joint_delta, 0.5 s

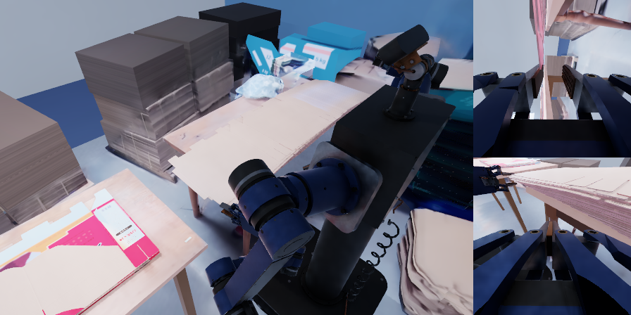R joints -76 34 -132 -65 49 106, 242 -197 35, 61 61 -50, 71 -70 1, 0. L joints 76 91 -68 61 99 -44, 362 213 2, 99 11 -13, -12 -9 -99, 29. Camera -173 690 887, 53 -55 -65, -71 -70 0

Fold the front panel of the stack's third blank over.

L506479497504496485501
